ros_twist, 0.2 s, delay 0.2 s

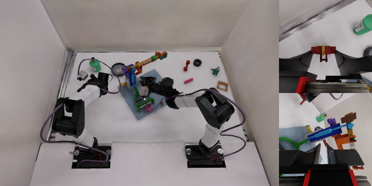R 379 35 154, 46 88 -11, 48 -14 87, 20. L 349 354 85, 43 72 -54, 86 -50 1, 84. Camera -169 41 950, 50 1 -87, -1 -100 -1

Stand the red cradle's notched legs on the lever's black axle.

right_twist: {linear: {x: 0.000, y: 0.000, z: 0.000}, angular: {x: 0.00, y: 0.00, z: 0.00}}
right_gripper: {position: 0.020}
left_twist: {linear: {x: -0.007, y: 0.004, z: -0.020}, angular: {x: 0.00, y: 0.02, z: 0.00}}
left_gripper: {position: 0.043}
